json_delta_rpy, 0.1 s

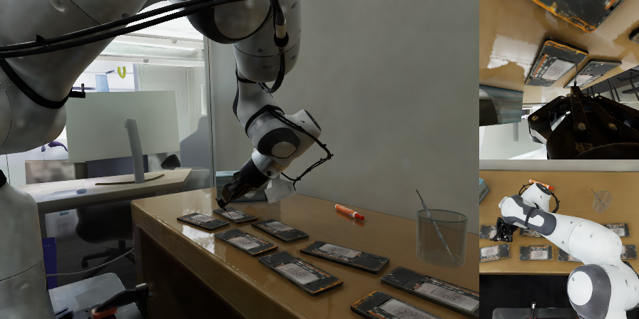R 505 256 52, -35 67 -66, -91 -40 8, 4. Camera 41 -493 272, 57 81 -11, 82 -58 -4

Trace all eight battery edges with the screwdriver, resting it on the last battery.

{"arm": {"position": {"x": 3.7, "y": 0.0, "z": 0.0}, "rotation": {"roll": -0.3, "pitch": -0.7, "yaw": -0.6}, "grip": 0.00}}
